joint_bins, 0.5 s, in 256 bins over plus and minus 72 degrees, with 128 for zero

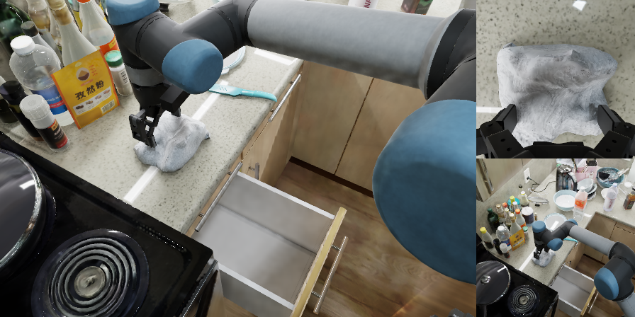R joints -169 -38 55 -108 -90 164, 768 293 64, 0 1 -100, -47 88 0, 85. Camera 277 438 651, 47 -32 -82, -57 -82 0

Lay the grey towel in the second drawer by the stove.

128 128 128 128 127 128 167
